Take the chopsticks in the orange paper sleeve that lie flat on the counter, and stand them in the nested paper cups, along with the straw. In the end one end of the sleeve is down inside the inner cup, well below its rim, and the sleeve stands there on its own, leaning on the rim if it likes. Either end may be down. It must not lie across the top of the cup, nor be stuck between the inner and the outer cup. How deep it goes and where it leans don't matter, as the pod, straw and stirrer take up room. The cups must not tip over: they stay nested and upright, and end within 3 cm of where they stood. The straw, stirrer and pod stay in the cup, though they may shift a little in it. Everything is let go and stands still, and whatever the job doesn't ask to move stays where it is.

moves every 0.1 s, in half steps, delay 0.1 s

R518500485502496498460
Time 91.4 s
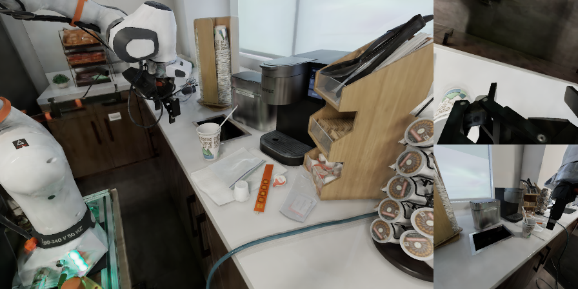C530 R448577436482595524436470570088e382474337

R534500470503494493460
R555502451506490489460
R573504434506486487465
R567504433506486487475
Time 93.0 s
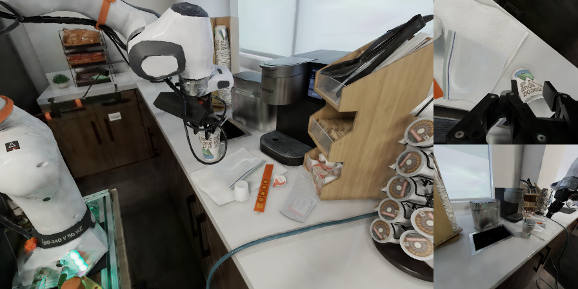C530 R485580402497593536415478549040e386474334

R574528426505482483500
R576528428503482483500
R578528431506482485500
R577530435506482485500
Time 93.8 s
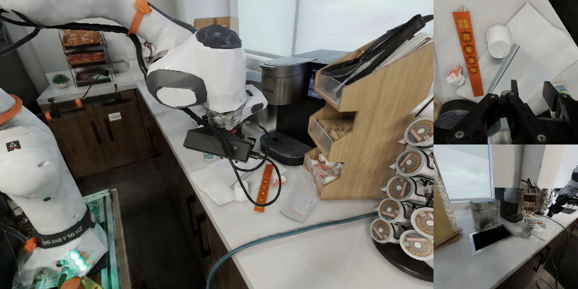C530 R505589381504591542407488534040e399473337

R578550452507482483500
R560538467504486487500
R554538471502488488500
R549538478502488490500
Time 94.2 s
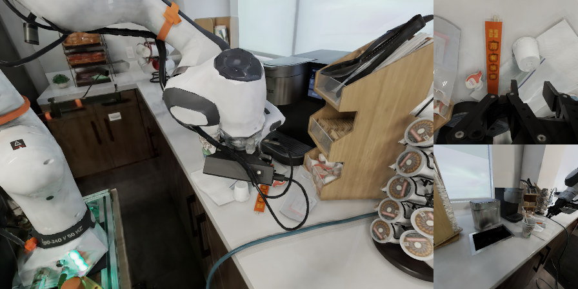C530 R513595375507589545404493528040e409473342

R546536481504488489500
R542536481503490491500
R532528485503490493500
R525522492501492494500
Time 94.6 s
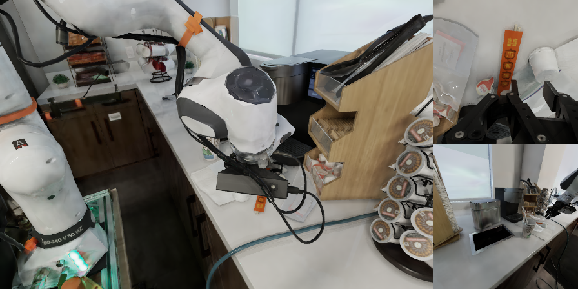C530 R518601372509588547403497524040e416474348

R522518497503492495500
R518516499503494495500
R516514498503494495500
R514514496503494495500
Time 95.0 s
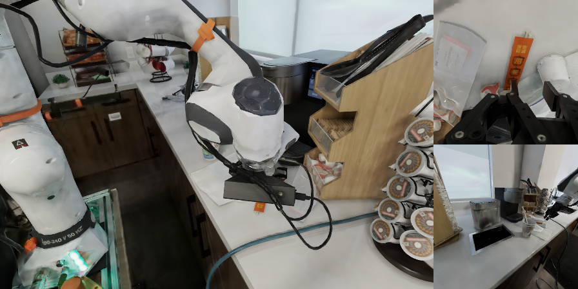C530 R520604371509588547403499523040e420475353

R514514496506494497500
R512510498506496497500
R510504496
R508500497
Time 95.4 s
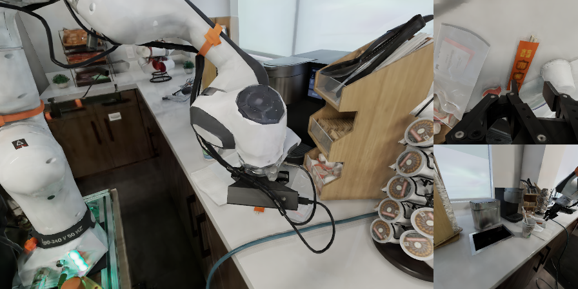C530 R521606371509588547402499521040e423476355

R506496499
R506494499
R504494499
R504496497
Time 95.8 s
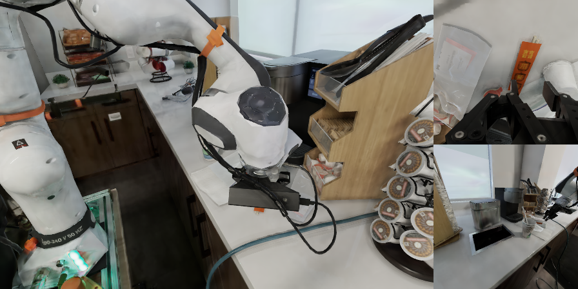C530 R522606371510587548402499521040e423477356

R502498498
hold
hold
hold
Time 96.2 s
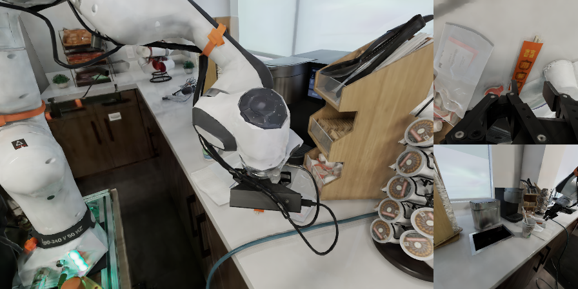C530 R522606371510587549402500520040e424477356

hold
R500506500498502500500
R500510500498504500500
R502516500498508500500
R502518498498510500500
R502522498498510498500
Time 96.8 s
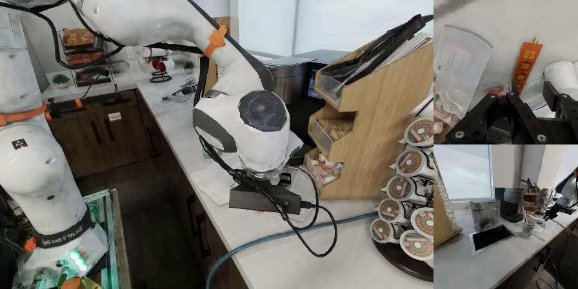C530 R522607371510586550403499523040e424477356

R502522498498510498500
R502524498496510499500
R500524498496512499500
R500524500496512499500
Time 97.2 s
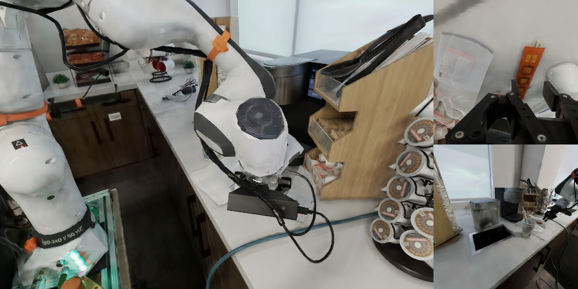C530 R523609371512586550404498527040e426478358

R498524500496512499500
R496524501496510499500
R494524499496508499500
R494524499496504499500
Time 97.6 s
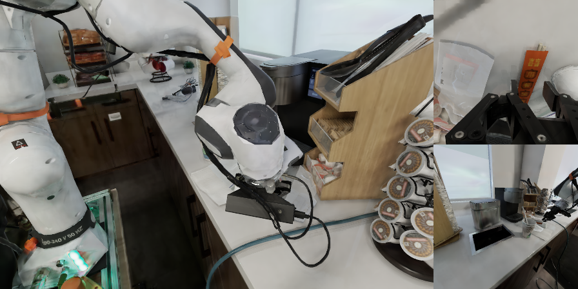C530 R524612371515586549405498532040e428479360

R494524499496504499500
R494524499494502499500
R495524497493502497500
R495522497
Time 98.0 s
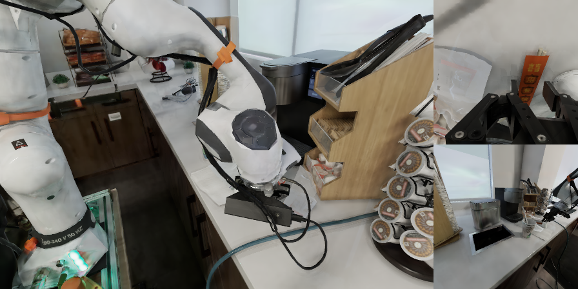C530 R524615372515586548405498532040e429480362

R497520496
R495518495
R497516494
R497514494
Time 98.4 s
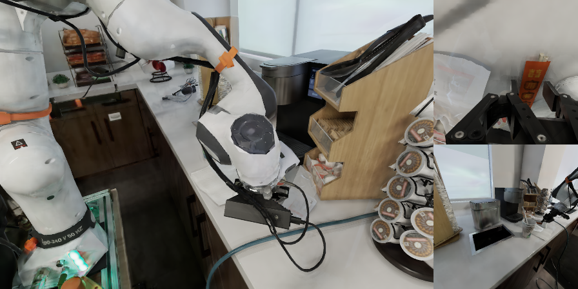C530 R523617372515586548405499532040e430480363

R497512494
R497512496
R497514496
R500500500500500500500
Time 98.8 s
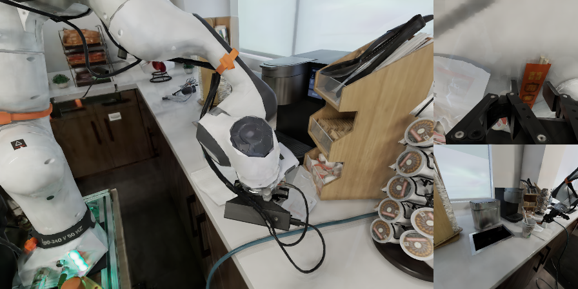C530 R524618372516586548405499532040e431481363

hold
hold
hold
hold
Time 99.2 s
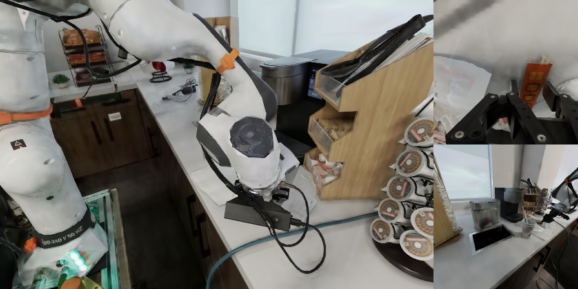C530 R524617372516586549405499533040e431481363

hold
hold
hold
R498500500500500500460
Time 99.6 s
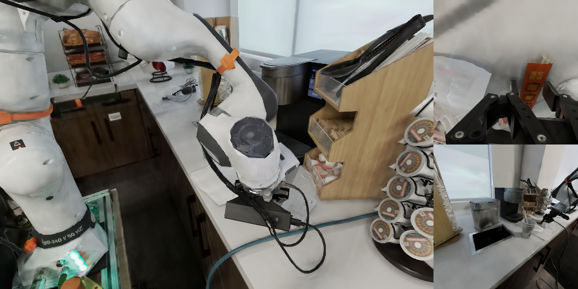C530 R524618372516586549405499532040e431481363

R498500498500500500460
R496500499500500500463
R494502501500500500473
R494502501498500500479
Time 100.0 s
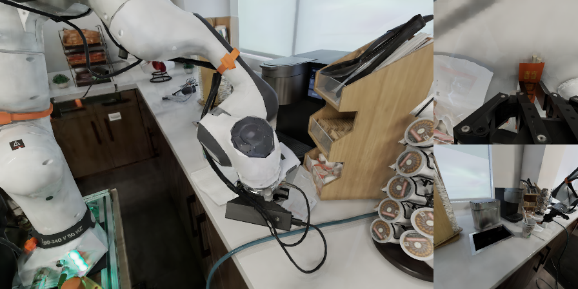C530 R524617372516586549405499533021e431481363

R494502501498500500479
R494502501498500500479
R494502501
R494502501
R494502501
R494502501
R494502501
R494502501
R494502499
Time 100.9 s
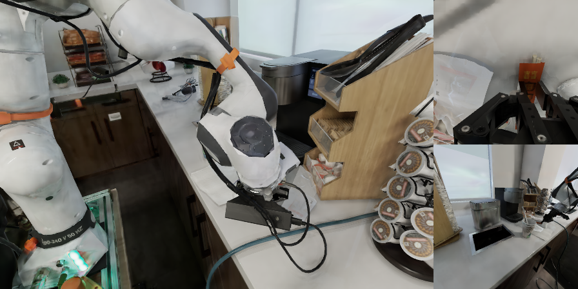C530 R524617372516586548405500533021e431481363

R494502499
R496494499
R496486499500504502490
R498460500494504503490
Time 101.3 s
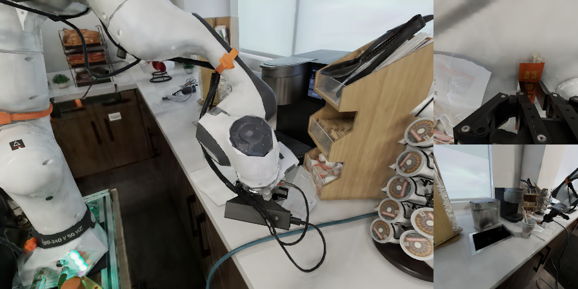C530 R523617372516586548405499532020e430480362

R500436500488502502490
R501396506478500501490
R498366512474500500490
R491350522474500500490
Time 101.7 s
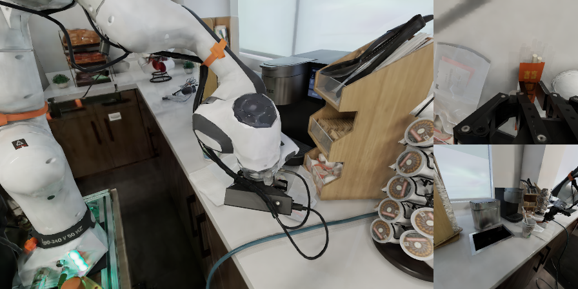C530 R523609371511593535404501529020e423477356

R489374520484504498490
R480372517482504499490
R468370517476504502490
R461360520468502505490
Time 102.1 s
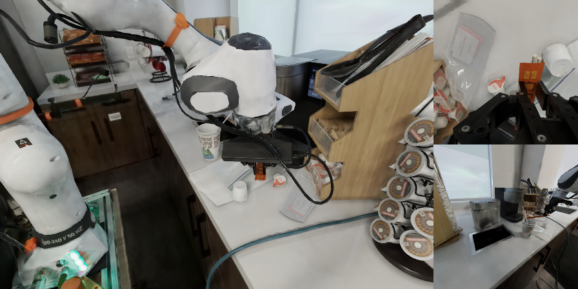C530 R521591376511597522403506525020e409473345

R455352525462502506490
R453350525458504506490
R452356528455504507490
R448364532453504507490
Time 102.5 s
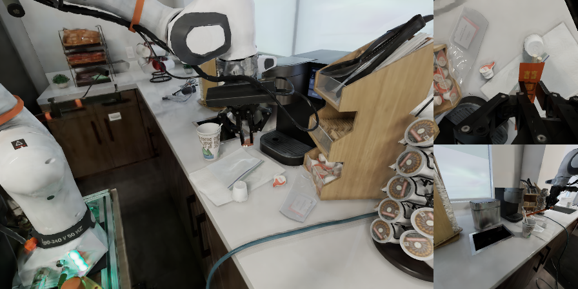C530 R512570383510599502402509519020e399473339

R445374539451504508490
R444382545449504508490
R442394556449504508490
R441404566447504508490
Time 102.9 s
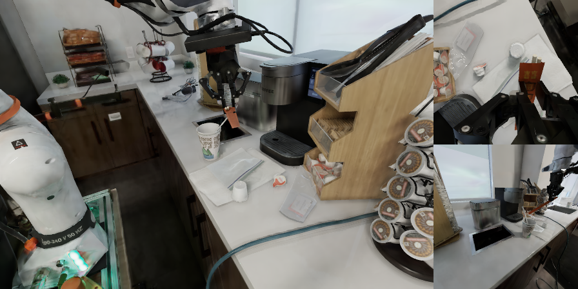C530 R501552391509597478402512513020e396472342

R450424566449504508490
R460440567453504509490
R473456559459504508490
R475464561459506508490
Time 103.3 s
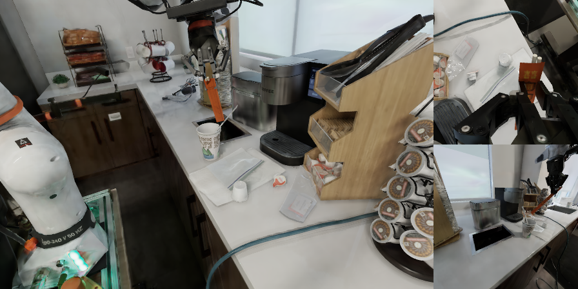C530 R491542401509589456401513507020e399472349

R472466565457506509490
R475472559463506508490
R476478566461504508490
R478484566461504508490
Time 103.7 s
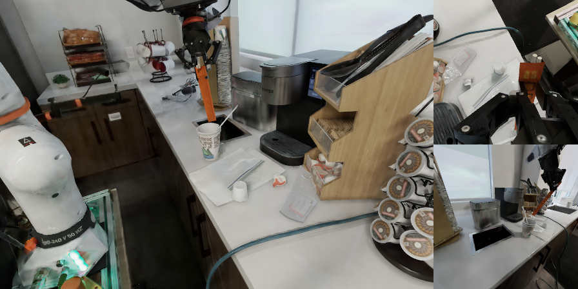C530 R485538410509580440401512502020e405473360

R481486562465506507490
R485494559466506505490
R490496552470508505490
R493498544475508506490
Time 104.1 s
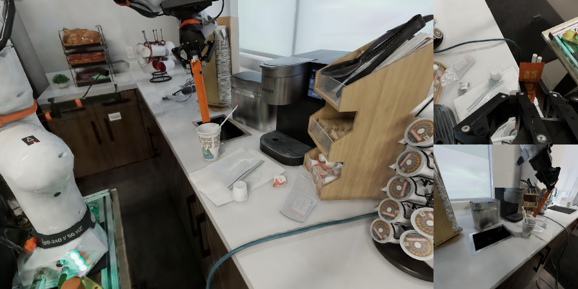C530 R482537418509569429401511498020e410476371

R494498537479508505490
R496496529483508505490
R495498523484508504490
R493502519486508504490
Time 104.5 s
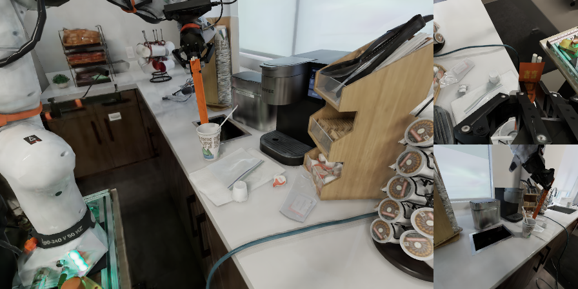C530 R481537422509564423401510497020e414479378

R491504518486508502490
R491506518488508502490
R490506516488508502490
R492502511490508504490
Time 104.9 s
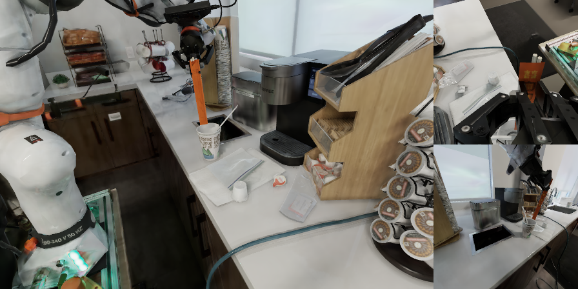C530 R480539424509561421401509496020e415480381

R495500507492508503490
R497498505494508501490
R496496503494508501490
R496496503494508501490
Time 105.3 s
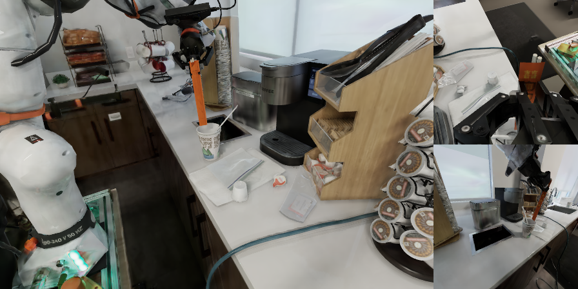C530 R480539425509560420401509496020e415481382

R494496503494508503490
R497500505496506503490
R499502504
R498502502
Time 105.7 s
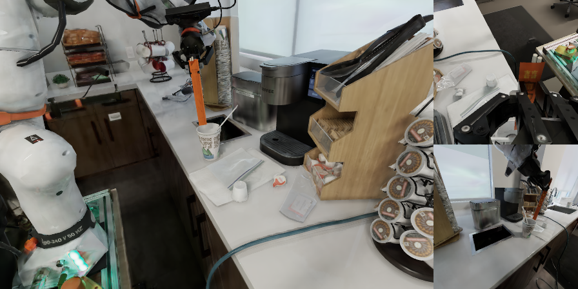C530 R480538425507558419400509498020e416482384

hold
hold
hold
hold
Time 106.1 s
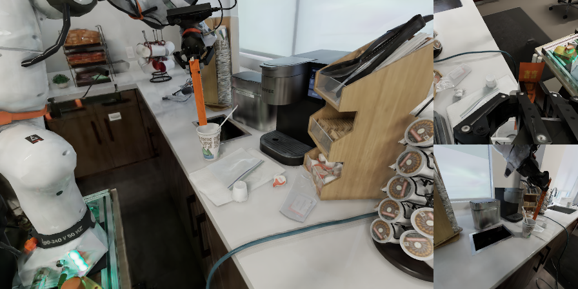C530 R480538425506558418400509499020e417482385

R496502499
R496502499
R496502499
hold
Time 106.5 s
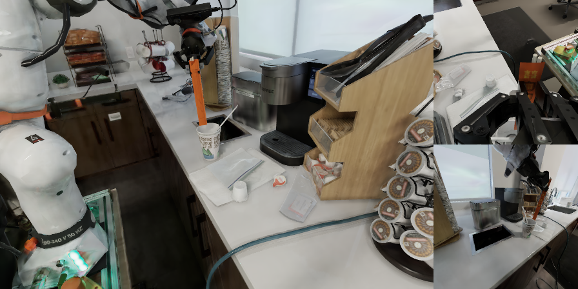C530 R480539425506558419400508499020e417482385

hold
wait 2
R503502493500502498490
R507504491499504496490
R508510489499504494490
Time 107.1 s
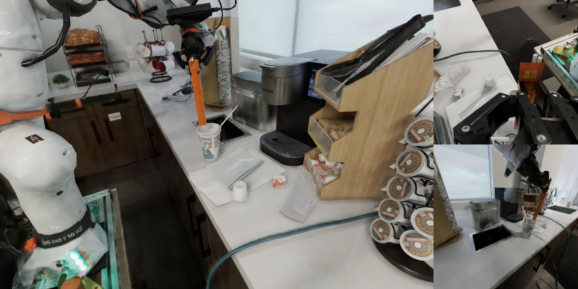C530 R480539425505558419400508500020e417482385

R508514489499506494490
R507520491499504494490
R505524493499504494490
R503528495499502494490
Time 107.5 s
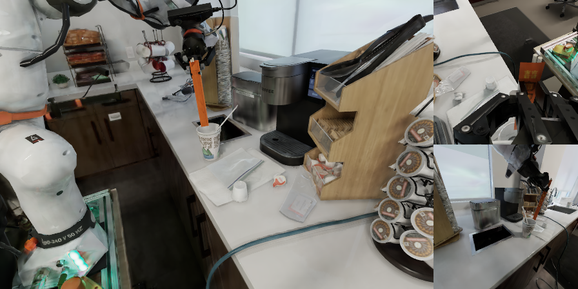C530 R481539423504557418401511503020e417482384

R506532499
R506532499
R508532501
R508532501
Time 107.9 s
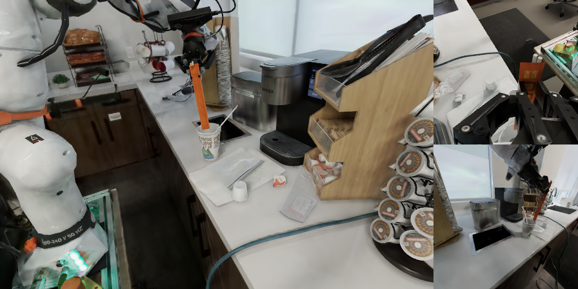C530 R480542423504557418401512503020e417482384

R508534501
R508534501
R508534501
R510534502
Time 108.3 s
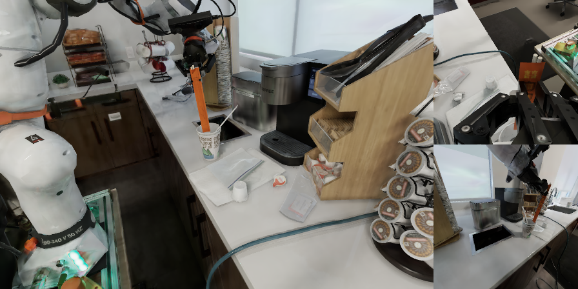C530 R481545423504557418401512503020e417482385

R510534502
R510534502
R509534503
R509534503
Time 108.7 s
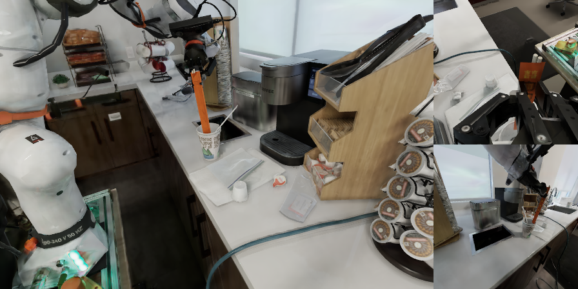C530 R481547423505557418401512503020e418483385

R509534503
R509534503
R509536503
R508536501
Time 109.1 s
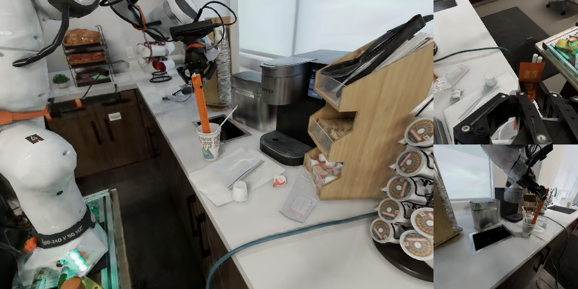C530 R481550423505557418401512503020e418483385

R508536501
R510534500
R510534500
R509534503
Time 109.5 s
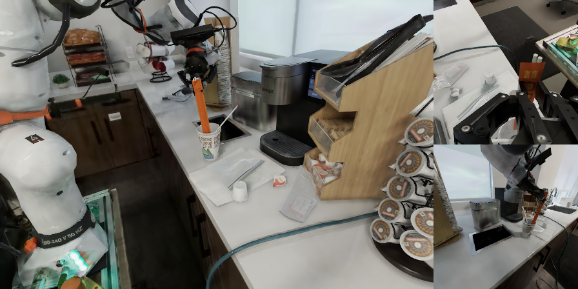C530 R481553423505556418401512503020e418483386

R509534503
R509534503
R508534501
R510534500
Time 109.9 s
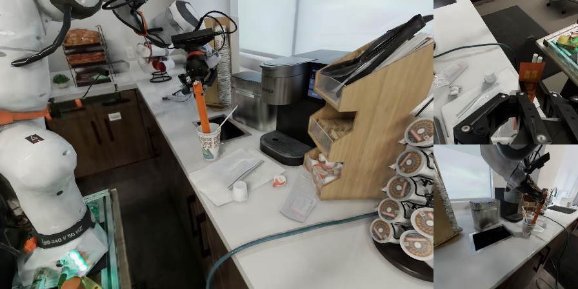C530 R481556424505556418401512503020e419484386

R510536500
R510536500
R508536501
R508534501
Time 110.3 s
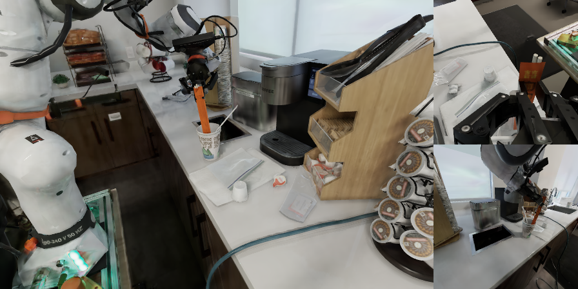C530 R482559424505556418401512503020e419484387

R508534501
R508534501
R508534501
R508536501
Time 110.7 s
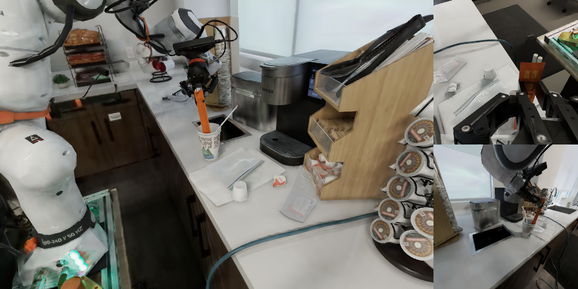C530 R482562424505556418401513503020e419485387

R508536501
R508536501
R508534501
R500500500500500500490
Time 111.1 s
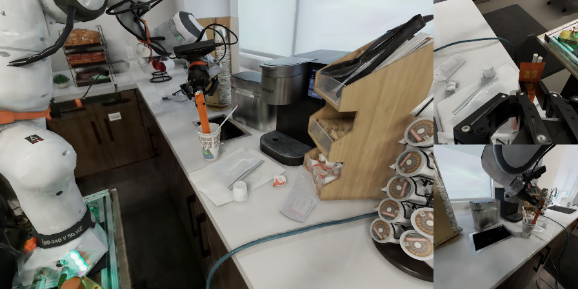C530 R482563424505556417401513503020e420485388

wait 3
R500500500500500500540
R500500500500500500540
R500500500500500500540
R500500500500500500540
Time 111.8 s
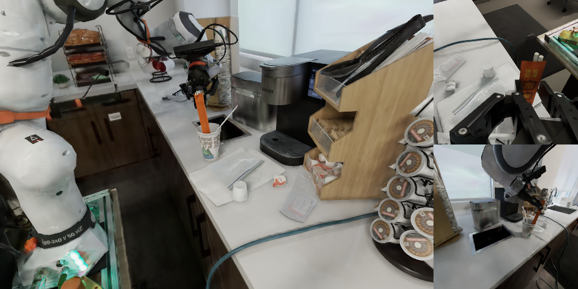C530 R482563424505556418401512503038e420485388

R501494506500500500540
R500488514500500500540
R499470533500500500532
R499456549500500500523
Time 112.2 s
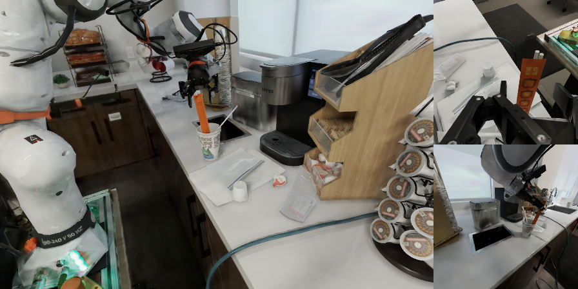C530 R481562425505557418401513503074e420485388

R501428569498500500514
R501408587498500500505
R503402587
R506404580
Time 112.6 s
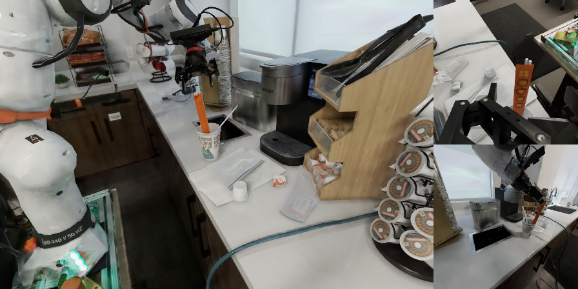C530 R479549433504558419401514505088e420487392

R512420565494496503500
R516434552494496503500
R518462538494496503500
R516484526494496503500
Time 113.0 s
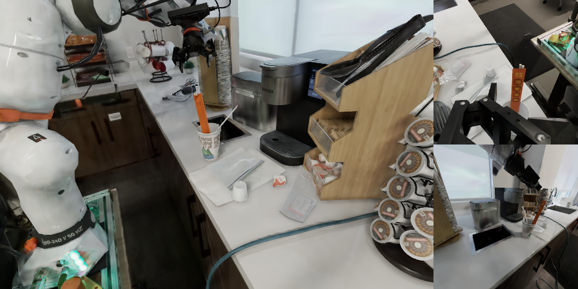C530 R479537440503559419401513506088e421492397

R517496518494494501500
R514500512492494501500
R513498508492494501500
R511498506492494501500
